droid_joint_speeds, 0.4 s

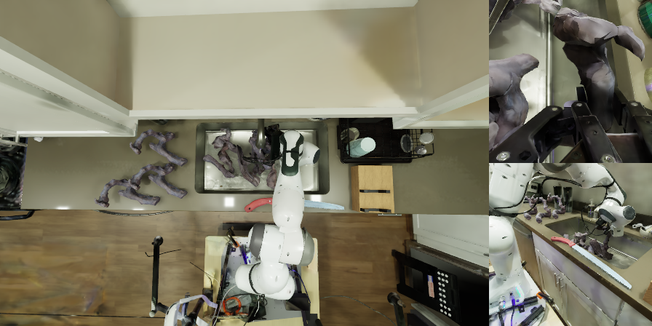R joints -8 29 -2 -107 78 131 7, 709 20 -10, 46 66 -59, 79 1 62, 29. Camera 420 54 1150, 9 6 -99, 5 -100 -6

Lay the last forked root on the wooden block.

[-0.02, -0.15, -0.12, -0.04, -0.12, -0.15, 0.09, 1.00]
